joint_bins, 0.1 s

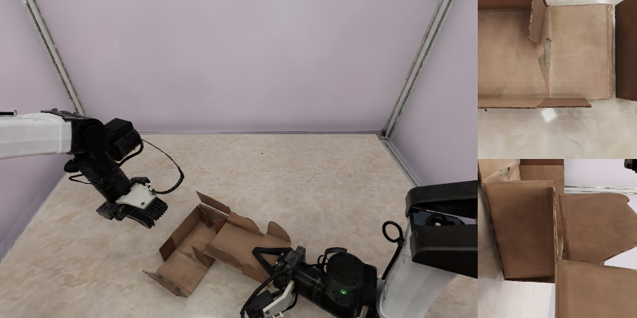R joints 68 117 21 87 15 -90, 195 -37 82, 60 79 -15, 6 14 99, 1. L joints -24 98 71 -61 27 96, 253 204 110, -17 -43 -89, -87 49 -8, 0. Camera -86 4 580, 76 0 -65, 0 -100 0

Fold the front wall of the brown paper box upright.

128 128 128 128 128 128 0 128 128 128 128 128 129 0
